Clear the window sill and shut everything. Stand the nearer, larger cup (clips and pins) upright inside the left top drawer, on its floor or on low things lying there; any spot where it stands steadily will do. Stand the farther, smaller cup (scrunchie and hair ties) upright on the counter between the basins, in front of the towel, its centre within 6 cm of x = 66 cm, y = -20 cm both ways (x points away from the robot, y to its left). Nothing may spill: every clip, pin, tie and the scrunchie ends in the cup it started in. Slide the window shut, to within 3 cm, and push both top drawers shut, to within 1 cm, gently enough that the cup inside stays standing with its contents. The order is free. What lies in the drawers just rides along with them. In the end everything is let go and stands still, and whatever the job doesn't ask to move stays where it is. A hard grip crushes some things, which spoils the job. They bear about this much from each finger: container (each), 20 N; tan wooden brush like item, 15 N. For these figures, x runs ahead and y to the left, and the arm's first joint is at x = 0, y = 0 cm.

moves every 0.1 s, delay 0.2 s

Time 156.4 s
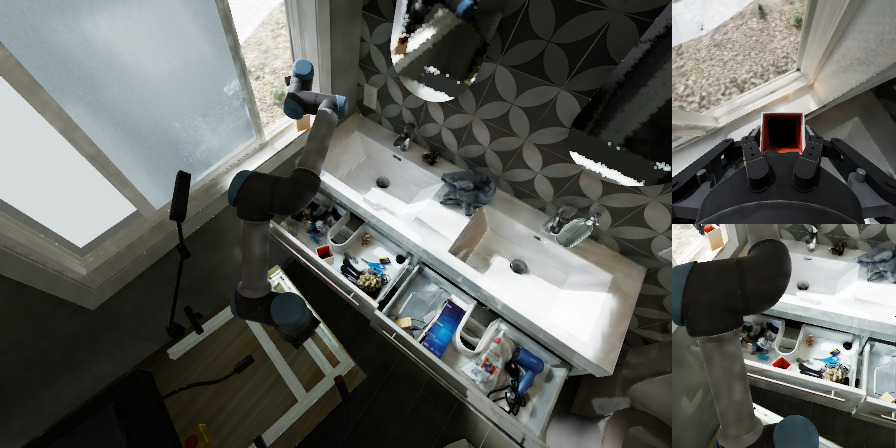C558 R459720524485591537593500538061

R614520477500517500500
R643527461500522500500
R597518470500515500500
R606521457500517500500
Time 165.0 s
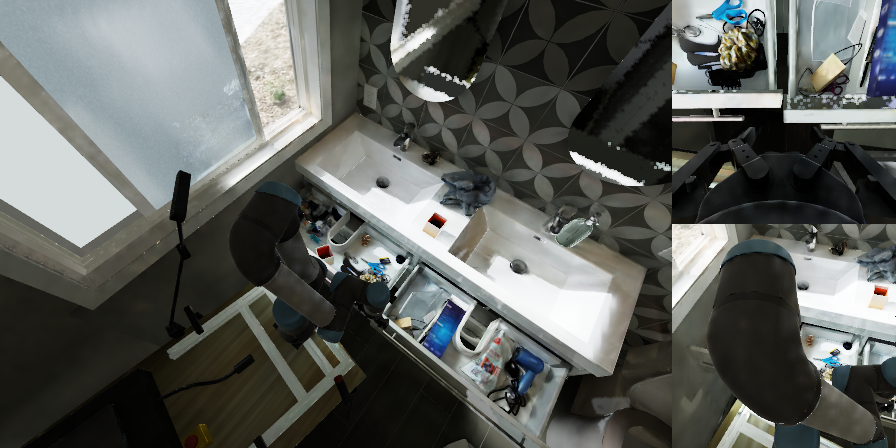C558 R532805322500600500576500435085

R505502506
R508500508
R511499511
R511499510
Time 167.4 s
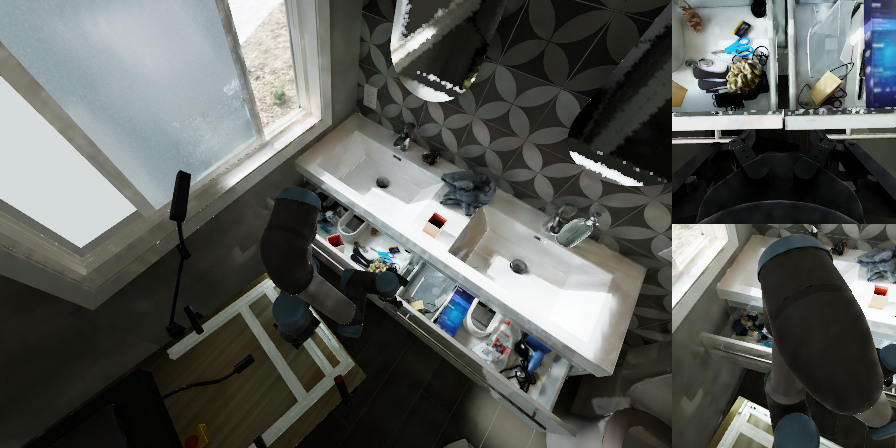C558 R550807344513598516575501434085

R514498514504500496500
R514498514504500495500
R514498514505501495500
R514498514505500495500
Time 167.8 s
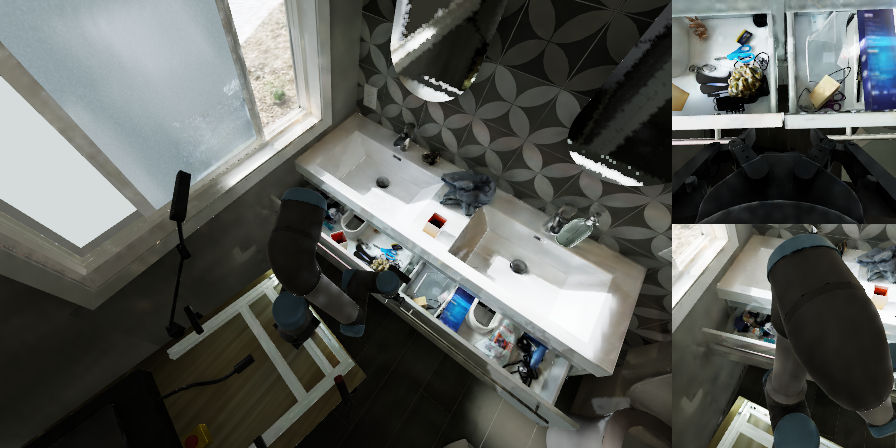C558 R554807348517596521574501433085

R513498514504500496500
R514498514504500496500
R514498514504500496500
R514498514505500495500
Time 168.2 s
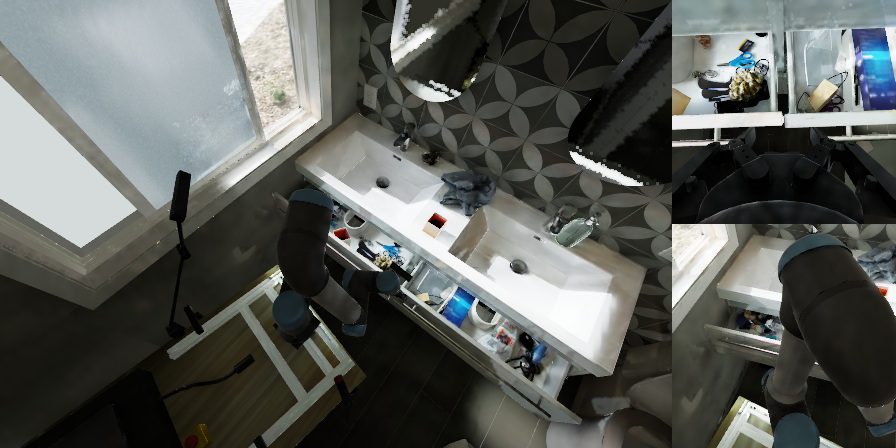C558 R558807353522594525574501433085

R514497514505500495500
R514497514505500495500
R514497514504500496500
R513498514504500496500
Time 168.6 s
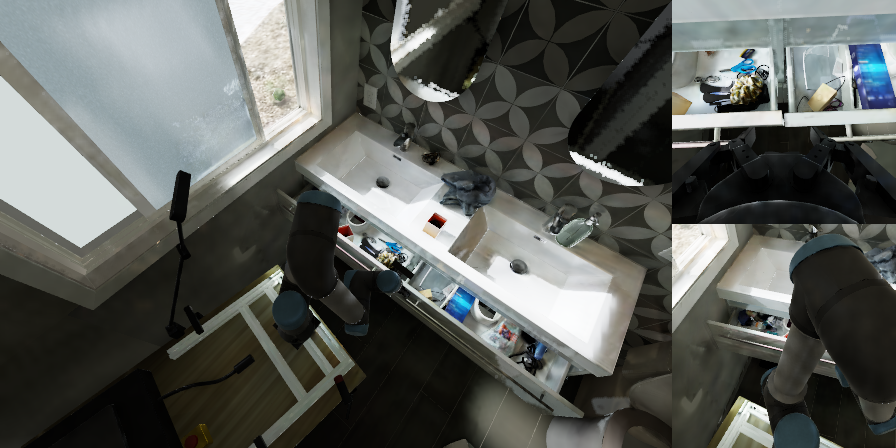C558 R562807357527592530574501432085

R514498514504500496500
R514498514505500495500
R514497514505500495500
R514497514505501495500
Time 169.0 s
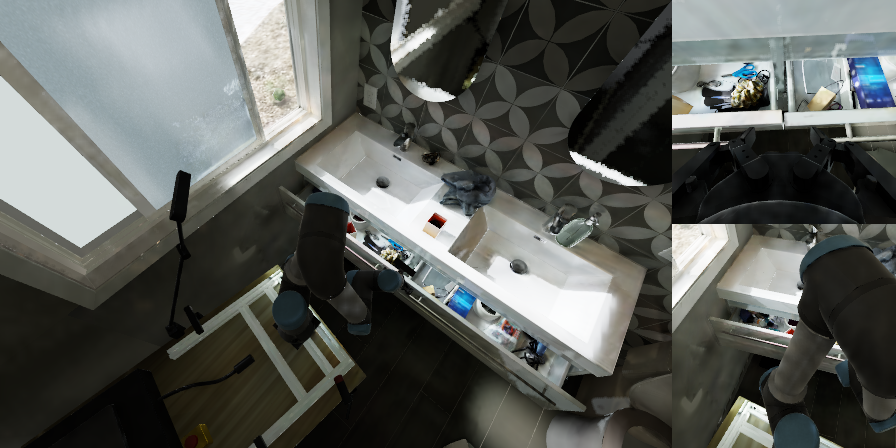C558 R566807362531589534573501432085

R514497514504500496500
R514498515504500495500
R513498514504500495500
R513498514504500496500
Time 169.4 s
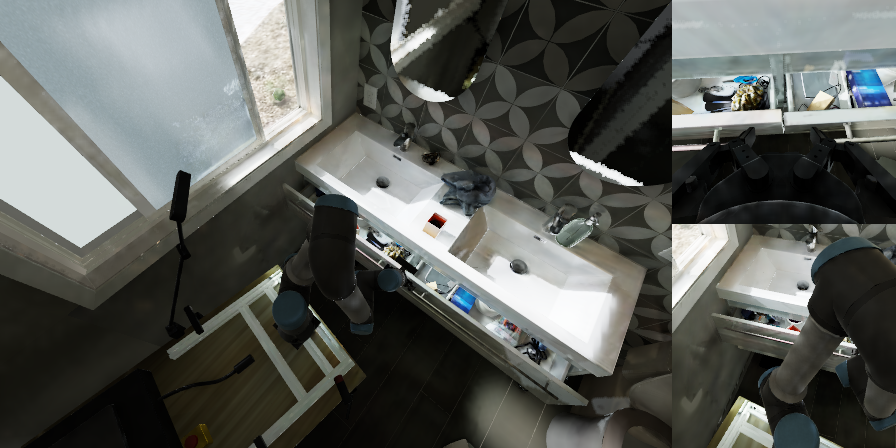C558 R570807366535585539573501431085

R513498514504500497500
R513498514504500496500
R513497514504500496500
R513497514503500496500
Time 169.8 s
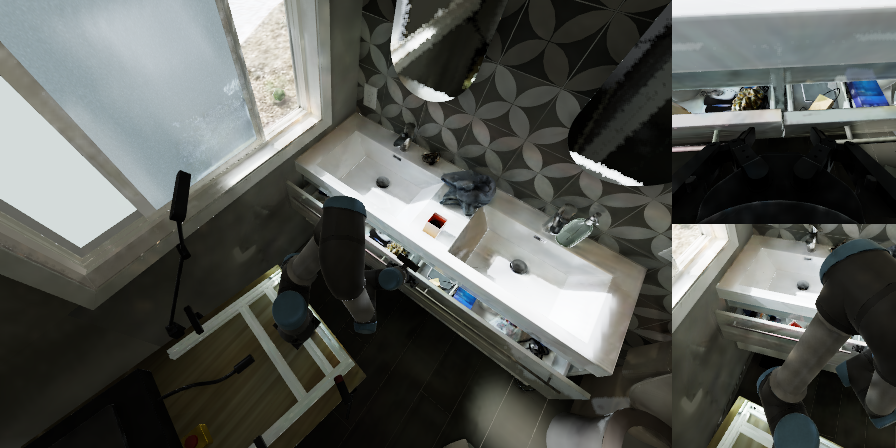C558 R574807371539582542573501431085

R514497515503500496500
R513498514504500496500
R513498514503500498500
R513498514
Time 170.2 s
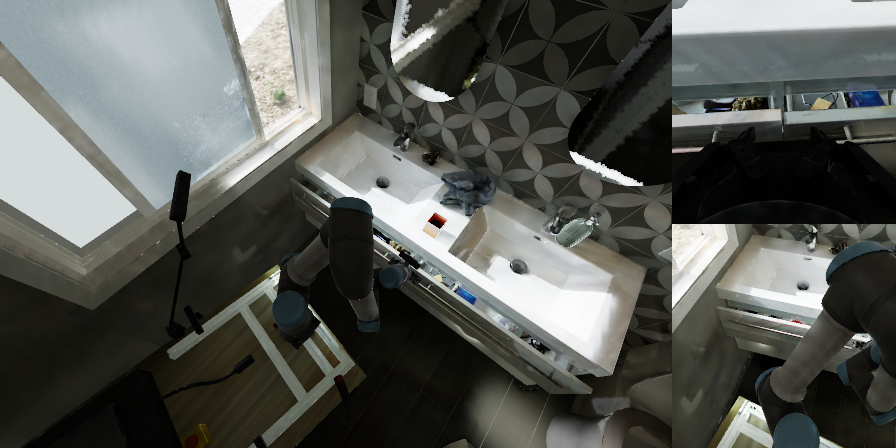C558 R578806376543578545572501431085

R513498514
R512498514
R512499514
R513499514
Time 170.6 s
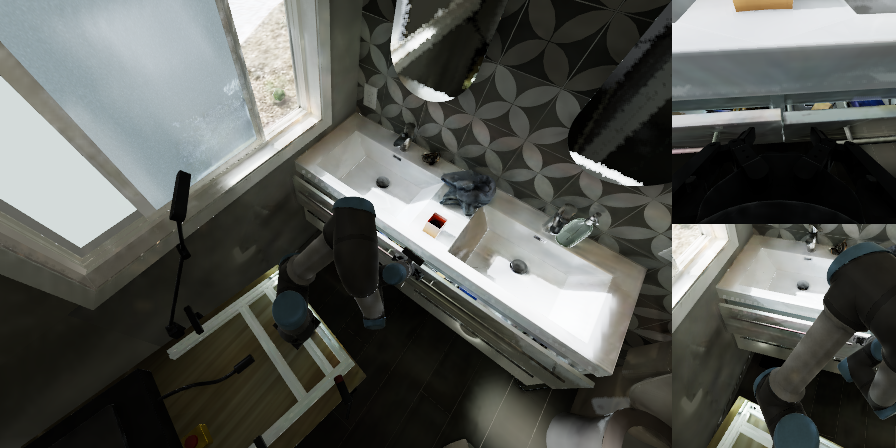C558 R582806380543577546572501431085

R512499513
R510499511
R508499509
R507499507
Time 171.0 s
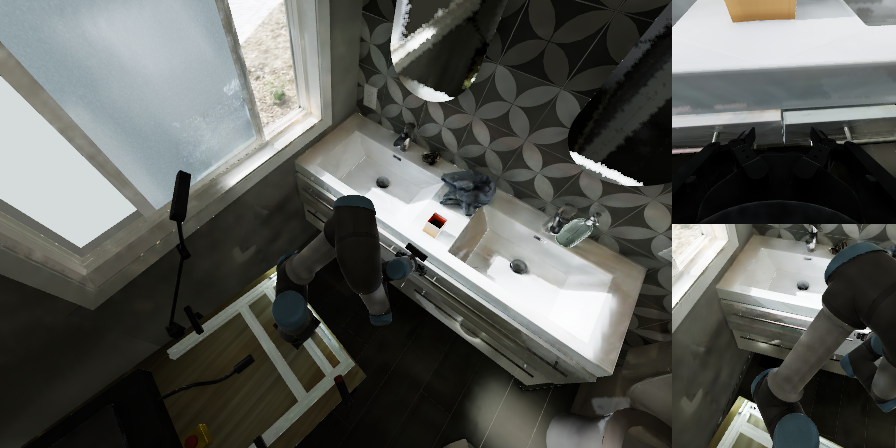C558 R585806385544577546572501431085

R505499506
R504499504
R503499503
R498491497
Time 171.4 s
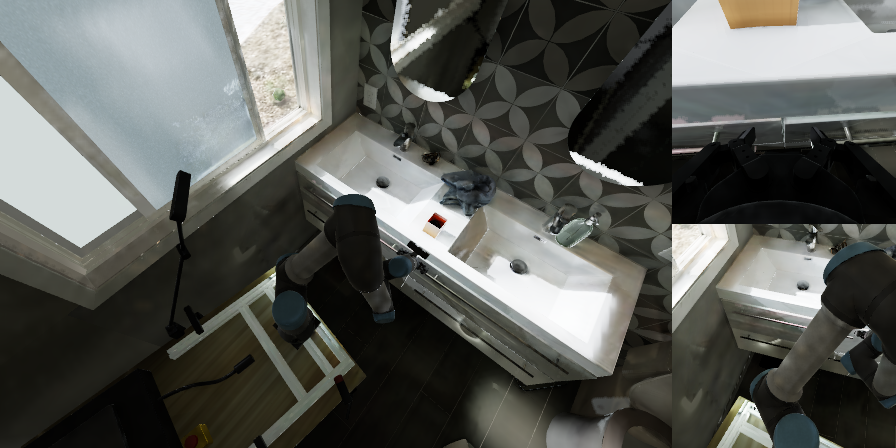C558 R587806387544577546572501431085

R494483492
R483466485
R475454482
R466446488501495496460
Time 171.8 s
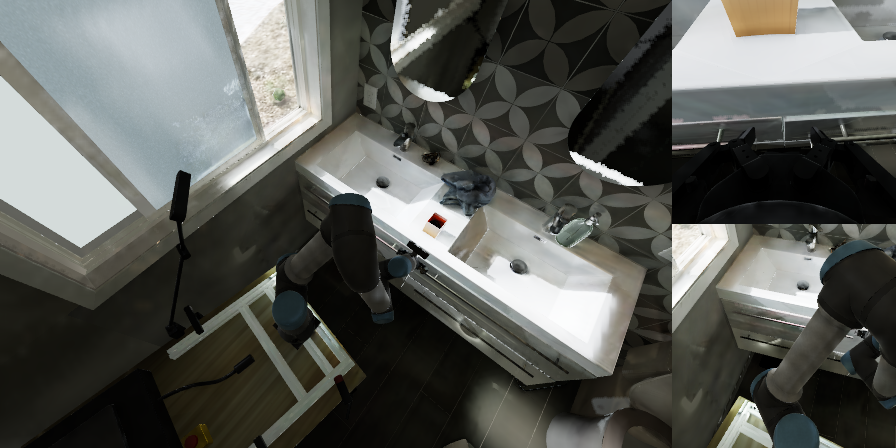C558 R585803385543577546572501431085

R464447497502490492460
R461451511503485489460
R460453518503484488460
R474470514502489492460
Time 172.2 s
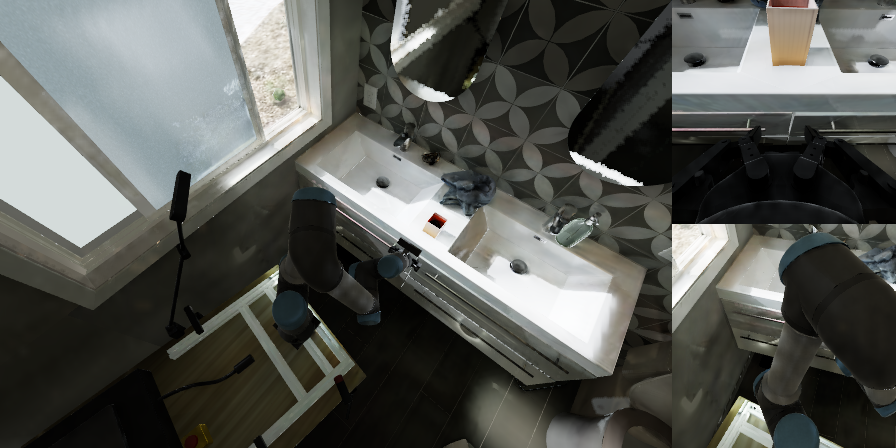C558 R573785382544574551577498437059

R489487506501496496460
R500499500501500500473
R500499500500500500489
hold
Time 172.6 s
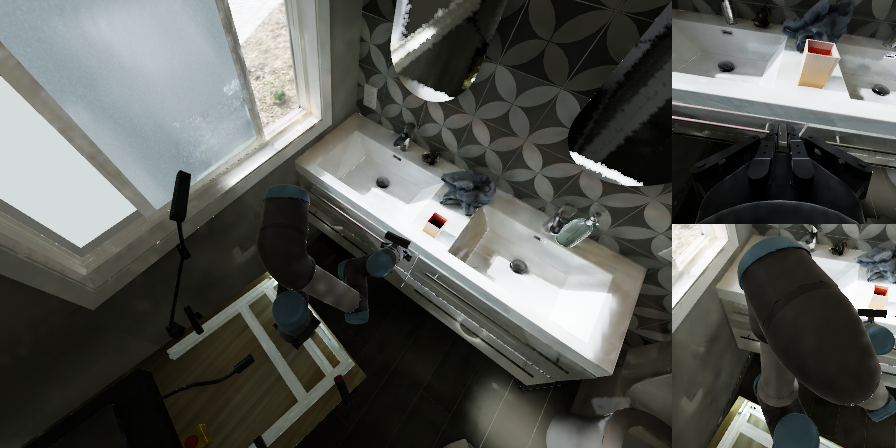C558 R565775386544569558584492446006

hold
hold
hold
R500498504500498499499
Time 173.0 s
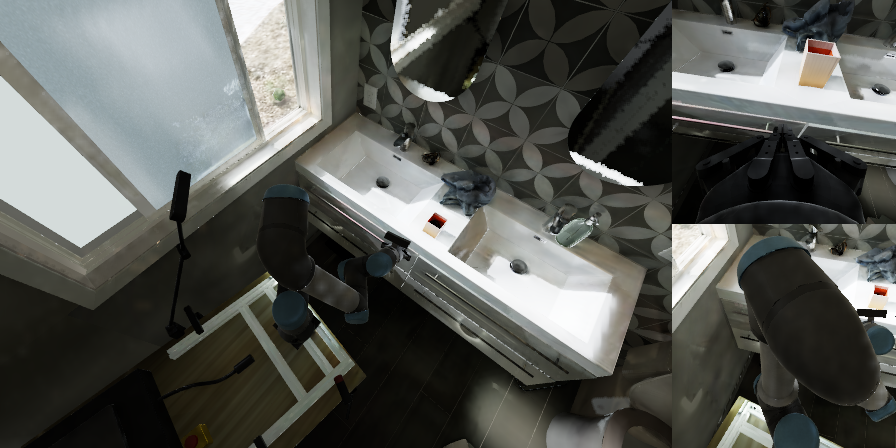C558 R565775386544569558584492446001

R497495516499493497499
R493490534498485493499
R487486553497477490499
R478481570497471486499
R467477584497465484499
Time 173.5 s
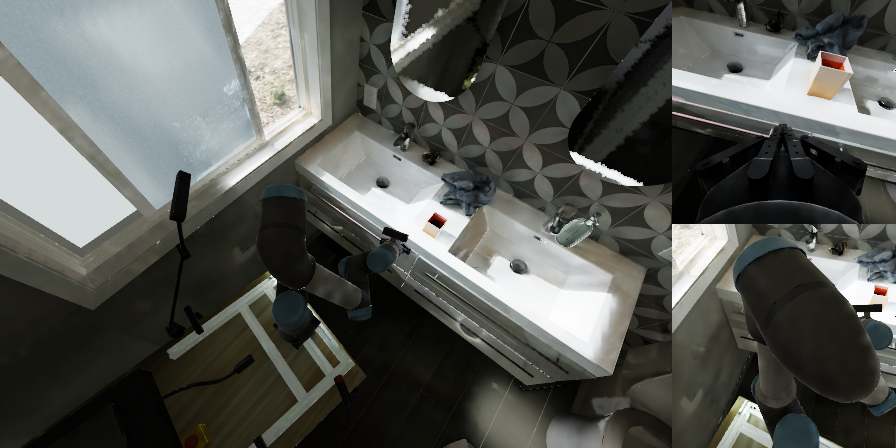C558 R563773393540567562589486456001

R454473595498460480499
R440470603499456478499
R423468607501453476499
R406466607503452475499
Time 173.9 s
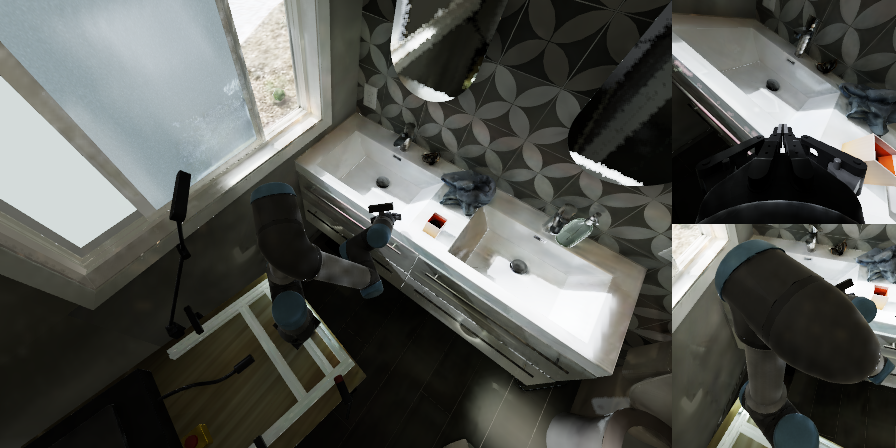C558 R550763425524562574593464500001

R390464602506451474499
R376463593509451474499
R417478555506469484499
R411478547507470485499
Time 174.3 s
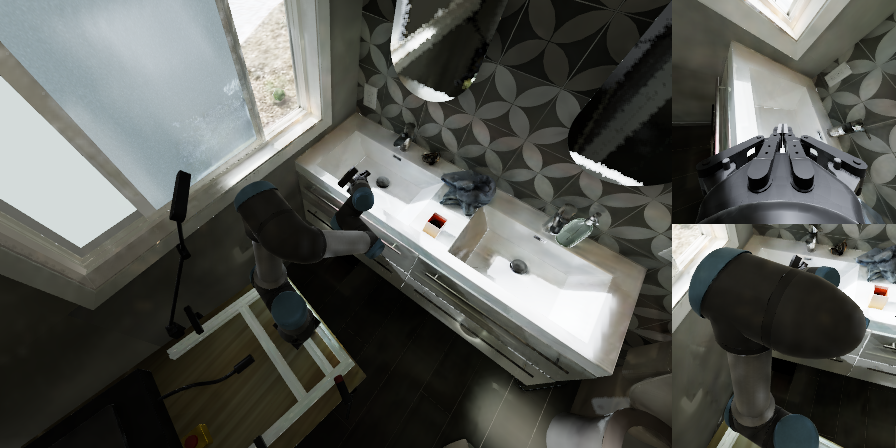C558 R515750463494555583561436547001

R395475545510467483499
R407478539509471486499
R409480528509473487499
R399478523511471487499
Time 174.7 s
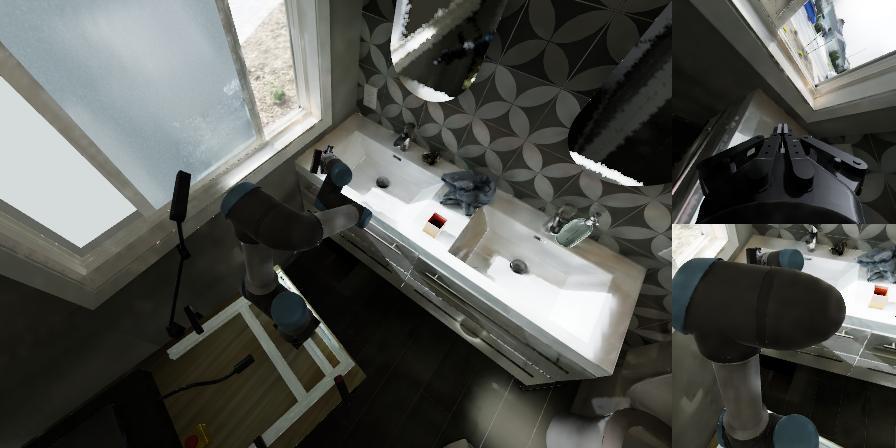C558 R478740482469550581521420557001

R368471524515464484499
R384476512514469487499
R404480504512475490499
R428486500509481493499
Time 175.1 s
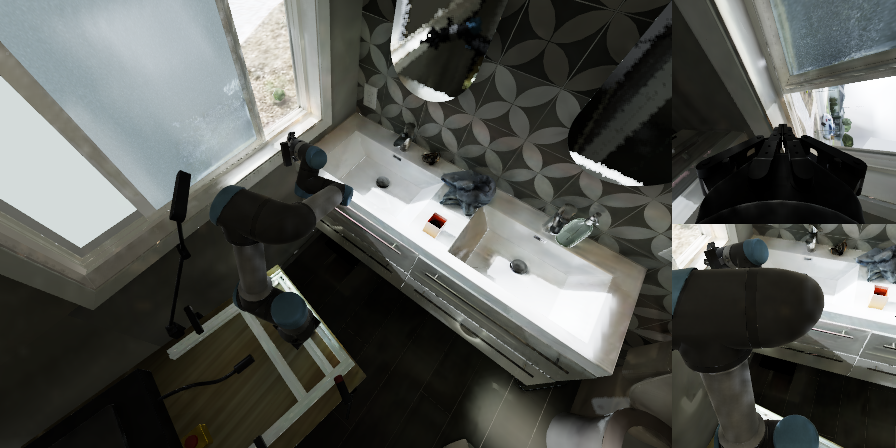C558 R440730491448545573487412545001

R455493499505489496499
R480499500502495498499
R495502500
R500502501
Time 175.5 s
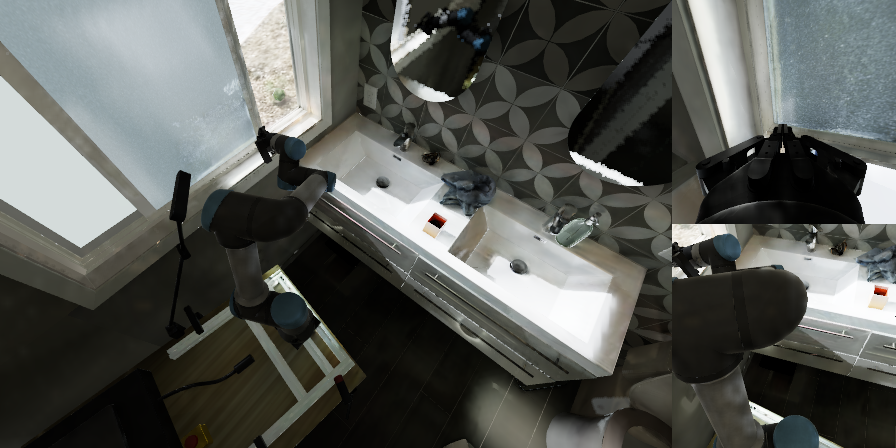C558 R415725491437542565471409531001

hold
hold
R500502501
hold
hold
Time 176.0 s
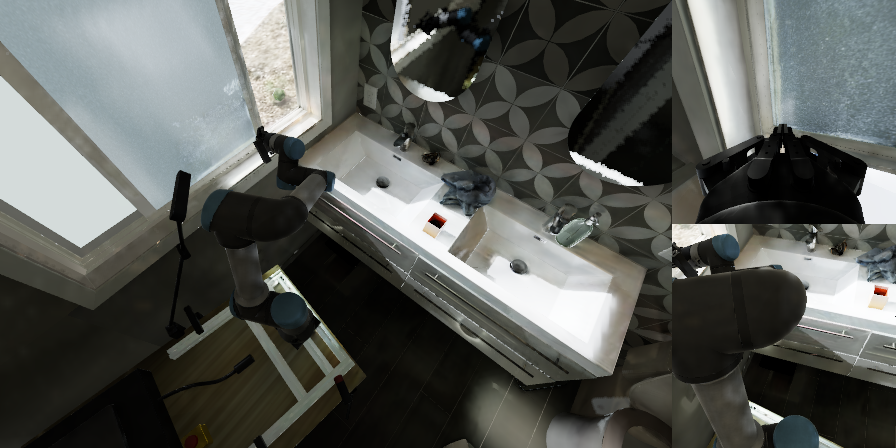C558 R415725491437542565470409530001

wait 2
R495500503
R489500506
R487500507
R492500510
R498500513
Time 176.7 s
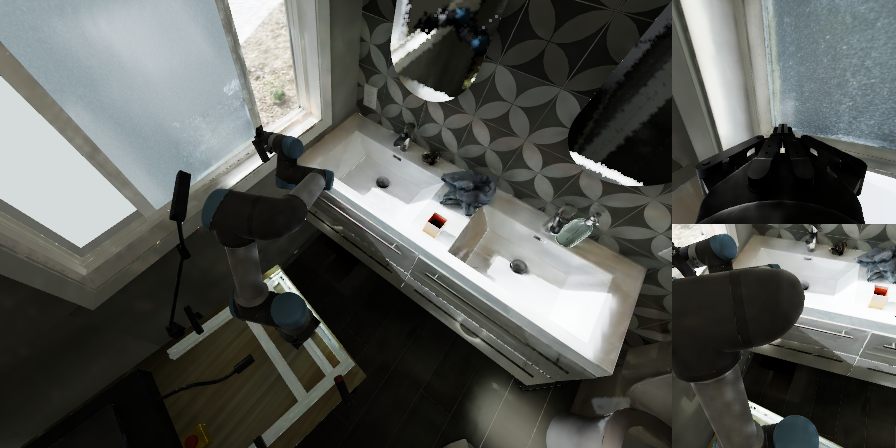C558 R412725492437543565470409530001

R502500513
R503500511
R504500508
R504500507
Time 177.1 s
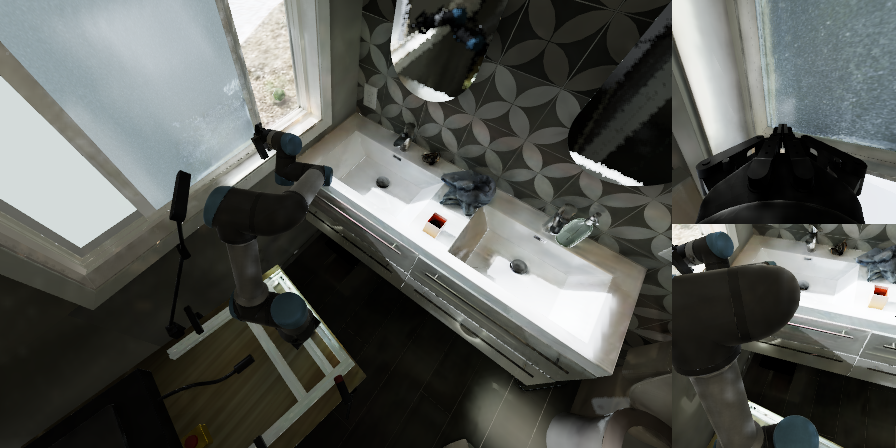C558 R412725497437542565470409530001

R505501505
R505500505
R507500507
R508500509
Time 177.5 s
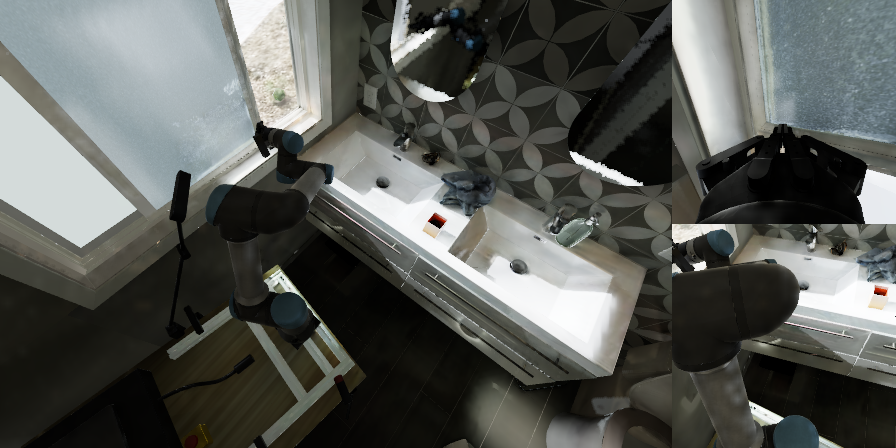C558 R413725499437542565470409530001

R509501511
R510500512
R512500513
R513500513
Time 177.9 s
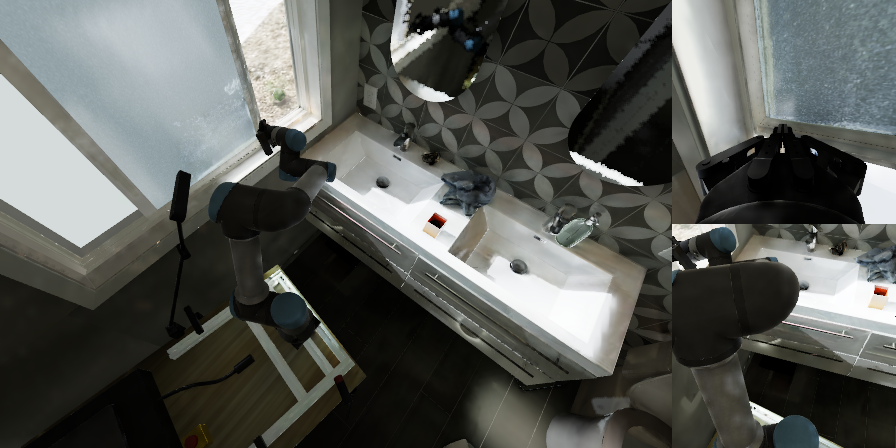C558 R415725502436542564470409530001

R513500513
R513500513
R513501513
R510501509
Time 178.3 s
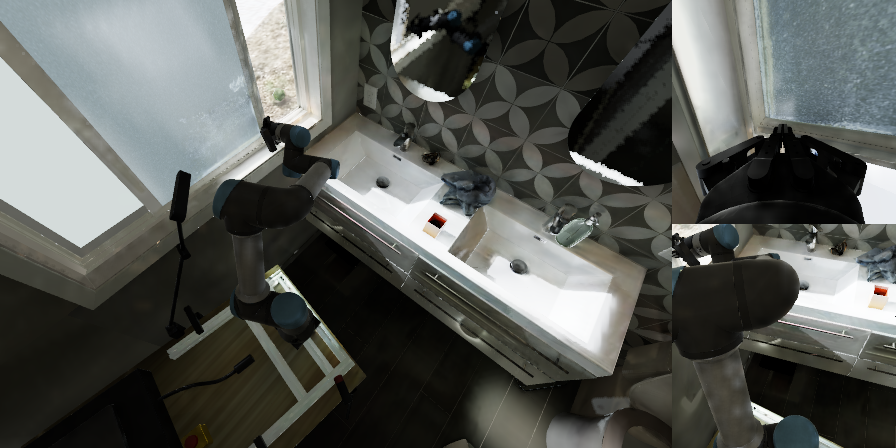C558 R419725507436542564470409530001

R510500510
R511500511
R513500513
R514501513
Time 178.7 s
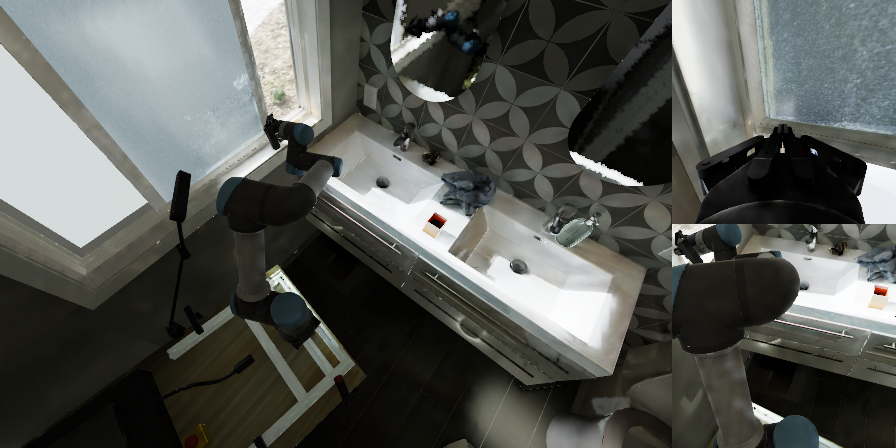C558 R422725510436542564470409530001

R514501513
R514501514
R514501513
R511501509
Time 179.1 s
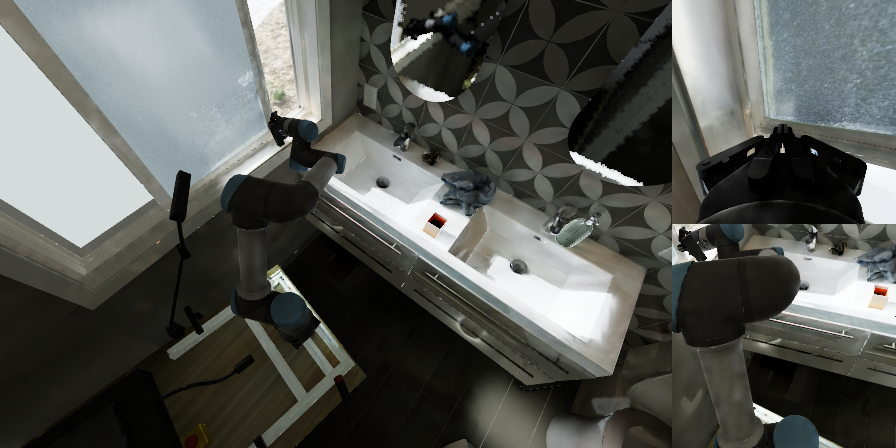C558 R426725515436542564470409530001

R511501509
R511501511
R514501514
R513501513
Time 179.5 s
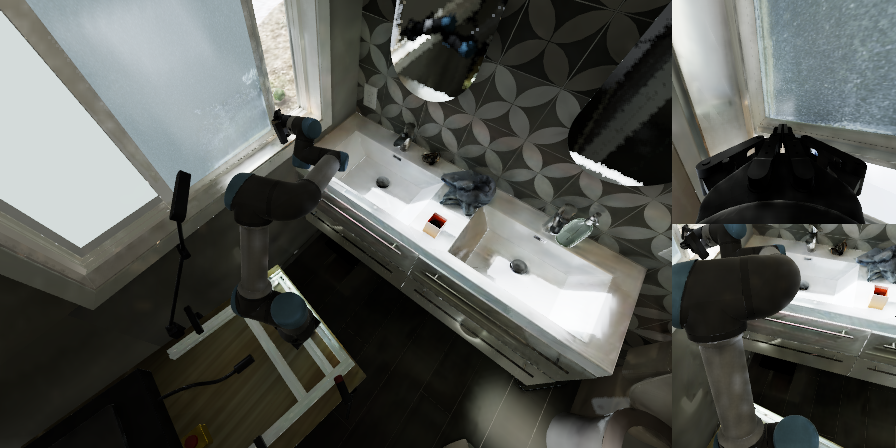C558 R429725518436542564470409530001

R513501513
R514501513
R514501513
R510501509
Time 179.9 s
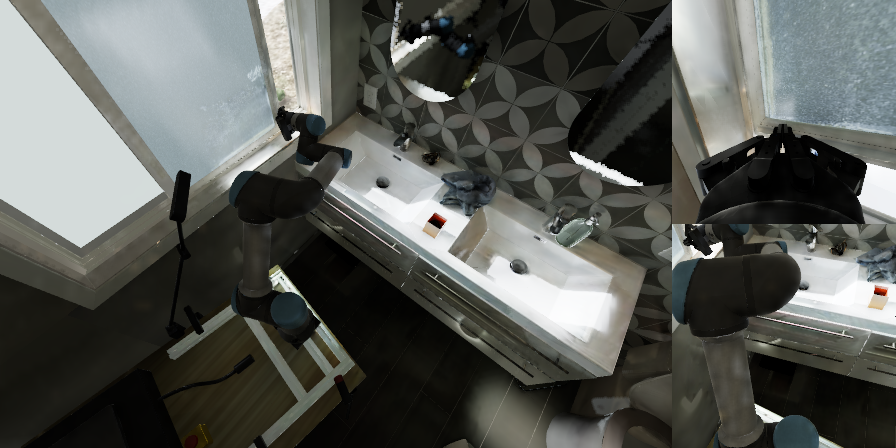C558 R433725523436542564470409530001

R511501509
R511500510
R514501513
R514501514
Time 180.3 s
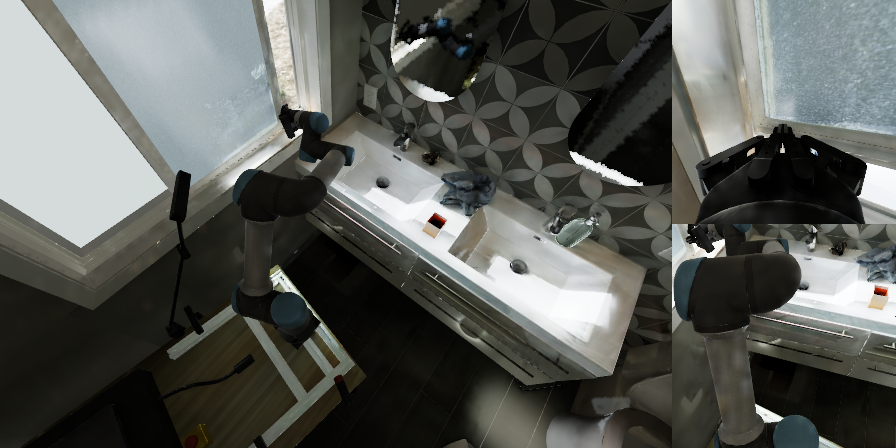C558 R436725526436542564470409530001

R514501514
R514501513
R514501513
R510501509
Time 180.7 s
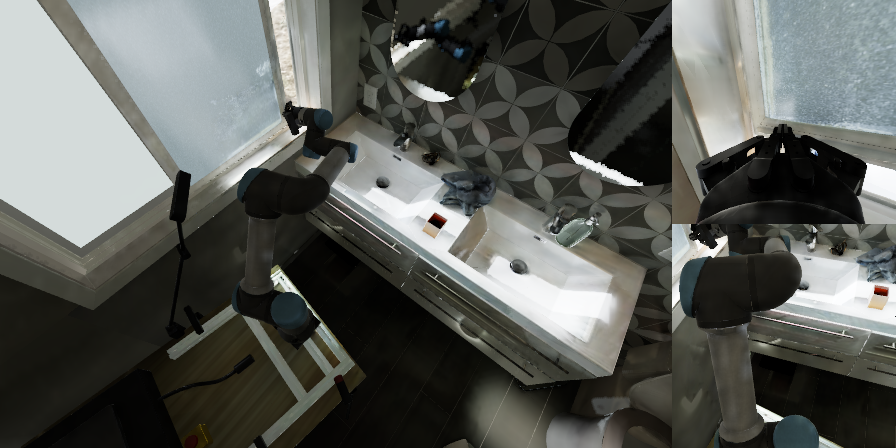C558 R440725531436542564470409530001

R511501509
R511501510
R514501513
R514501513
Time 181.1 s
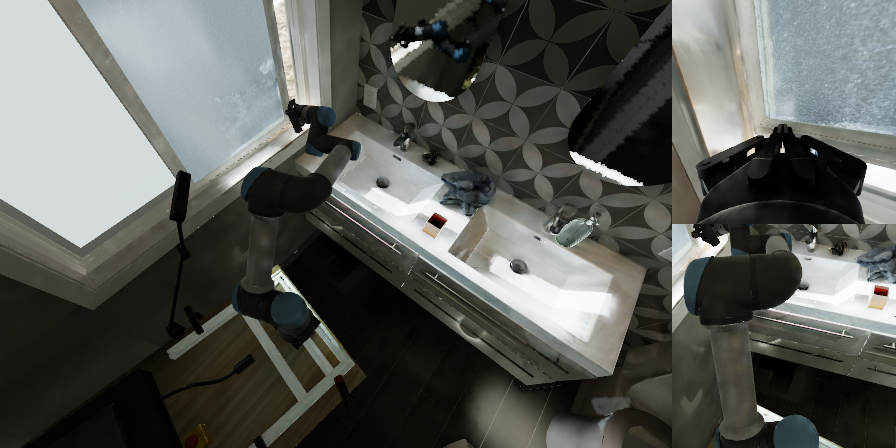C558 R443725534436542564470409530001

R514501513
R514501513
R514501513
R510501509
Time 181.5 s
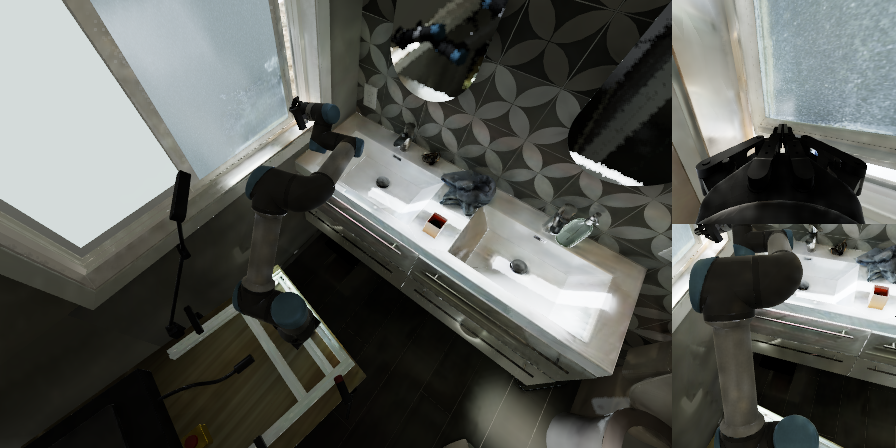C558 R447725539436542564470409530001

R510501509
R511501510
R514501513
R514501513
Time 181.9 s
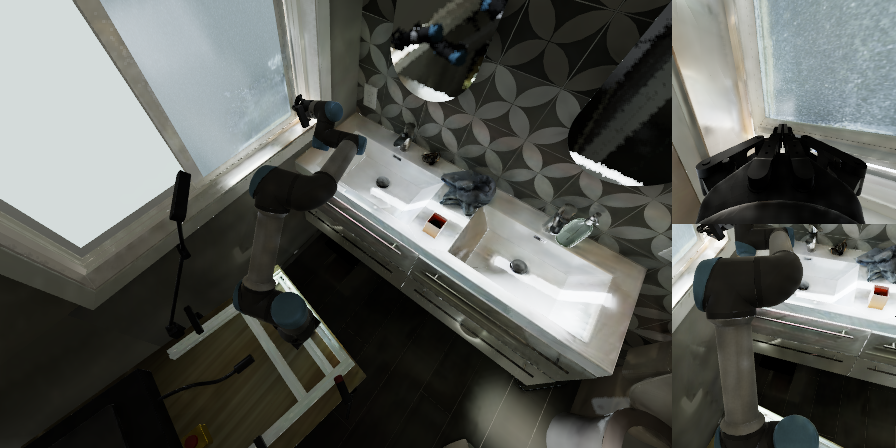C558 R450725543436542564470409530001

R514501513
R514501513
R514501513
R510501508
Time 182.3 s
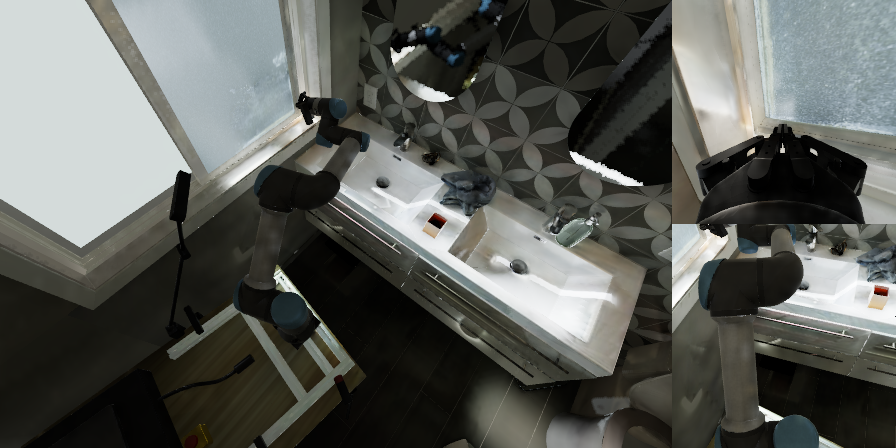C558 R454725547436542564470409530001

R508501507
R507501506
R508501506
R507501505
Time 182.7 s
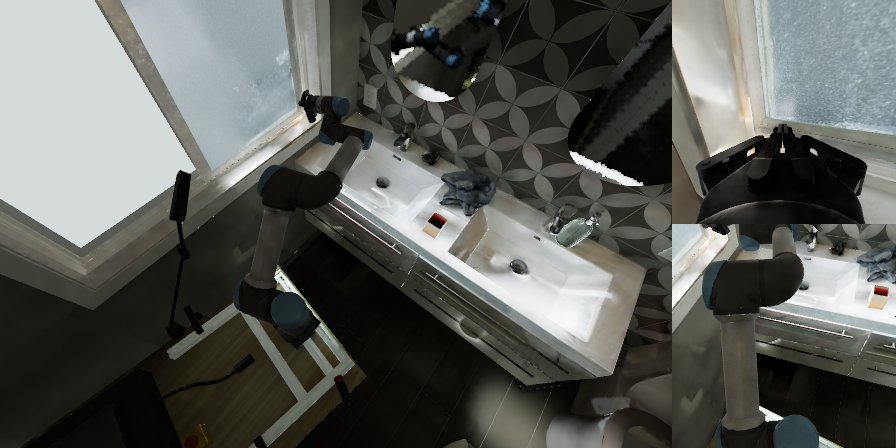C558 R457725551436542564470409530001

R507494496
R508487488
R513473473500501501540
R517462464500501501540
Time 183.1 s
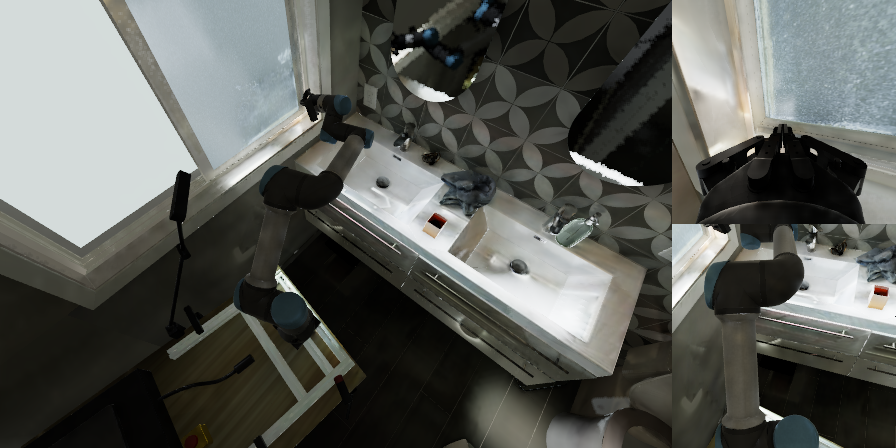C558 R459725551436543564470409530001

R521455457500501500540
R521455457500500499540
R513470472501500499540
R505485487501500500540
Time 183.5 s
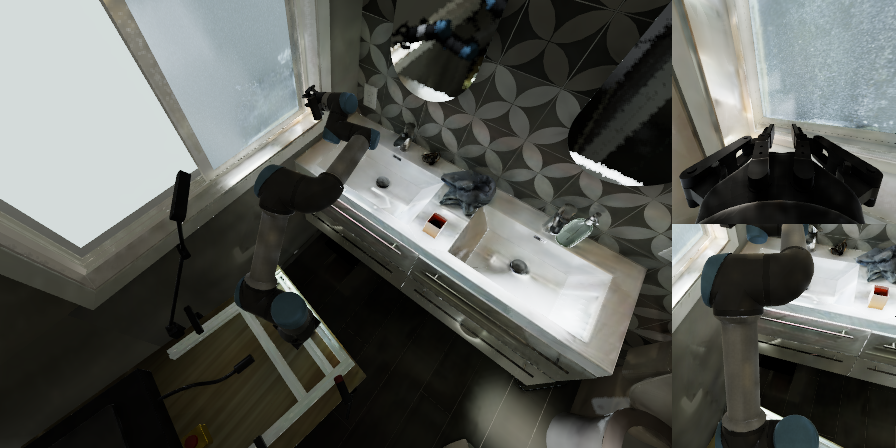C558 R465713538437543565471410531034

R500496498501500500532
R500497498500500500519
R500497499500500500507
R500497499
